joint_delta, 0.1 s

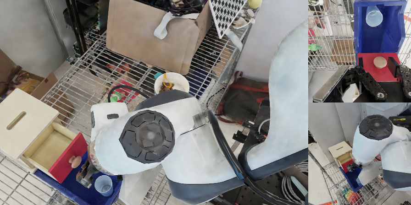R joints 19 25 5 -115 -42 162 58, 643 281 227, 47 1 -88, -4 100 -1, 52. Camera 393 402 847, 29 -45 -84, -84 -54 0

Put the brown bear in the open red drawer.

R491491509491507499489501
